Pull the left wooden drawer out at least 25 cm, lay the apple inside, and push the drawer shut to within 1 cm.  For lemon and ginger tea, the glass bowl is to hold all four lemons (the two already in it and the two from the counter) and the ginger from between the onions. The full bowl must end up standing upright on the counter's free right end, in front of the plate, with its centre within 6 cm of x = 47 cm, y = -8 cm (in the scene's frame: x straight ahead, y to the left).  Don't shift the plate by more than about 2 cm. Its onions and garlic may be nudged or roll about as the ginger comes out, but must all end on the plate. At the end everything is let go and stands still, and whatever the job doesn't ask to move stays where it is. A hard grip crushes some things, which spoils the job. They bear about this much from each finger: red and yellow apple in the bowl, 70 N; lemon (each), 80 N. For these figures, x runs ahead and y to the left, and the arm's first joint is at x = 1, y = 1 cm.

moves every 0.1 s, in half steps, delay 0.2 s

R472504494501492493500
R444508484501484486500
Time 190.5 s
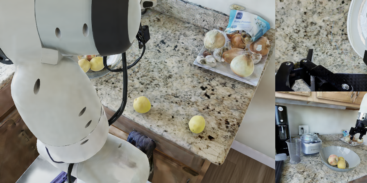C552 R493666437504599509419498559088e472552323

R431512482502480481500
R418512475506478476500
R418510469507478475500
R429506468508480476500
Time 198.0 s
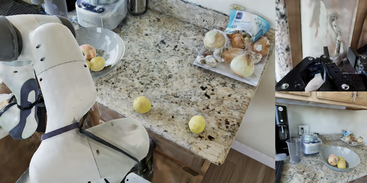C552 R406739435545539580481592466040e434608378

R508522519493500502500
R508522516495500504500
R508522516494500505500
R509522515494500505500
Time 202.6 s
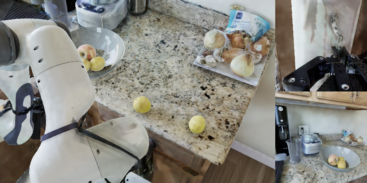C552 R399744426543544579480590460012e431610376

R449498415506504499490
R453498421506506499490
R451498416506506499490
R448498414507506498490
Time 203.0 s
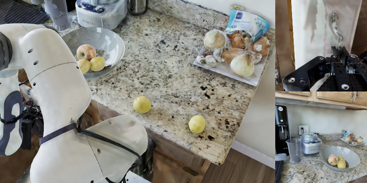C552 R391744413542545579480589460012e425612373

R453498421507506498490
R449498415507506498490
R450498418507506498490
R453498421507506498490
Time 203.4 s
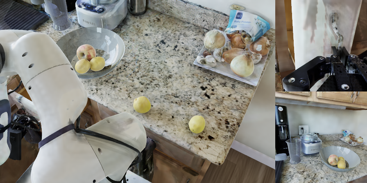C552 R385744403542545579480589460012e420613369

R465498440507506498490
R469498448507506498490
R475498458507506498490
R477498462507508498490
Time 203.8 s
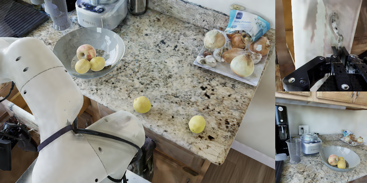C552 R380744394542545579480589460012e416615365

R478498463507508498490
R480498467507508498490
R482498468506506499490
R482498471506506499490
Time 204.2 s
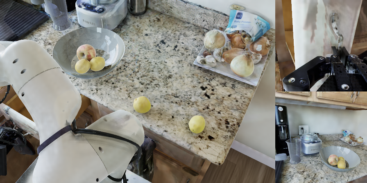C552 R377744390542545579481589460012e413616363

R482498471506506499490
R482498471506506499490
R484498472506506499490
R486498476506506499490
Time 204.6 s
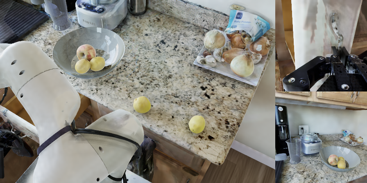C552 R376744388542545579481589460012e412617362

R487498480506506499490
R489498484506506499490
R491498485506506499490
R493498487506506499490
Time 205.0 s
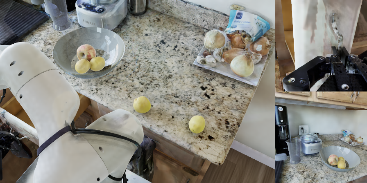C552 R375744386542545579481589460012e411618361

R495498491506506499490
R498498496
hold
R504498505
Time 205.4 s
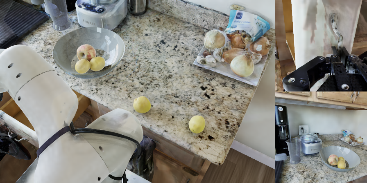C552 R373744384544543579480590462012e410619359

R504498508
R504498508
R504498508
R504498508
R504498508
R504498508
R504498508
R504498508500500500540
R504498505500500500540
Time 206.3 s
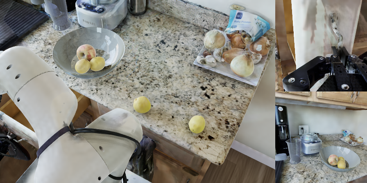C552 R373744383545542579480591463012e409620359

R491484483500500500540
R475474453499498502540
R469470436497498500540
R478438440491504508540
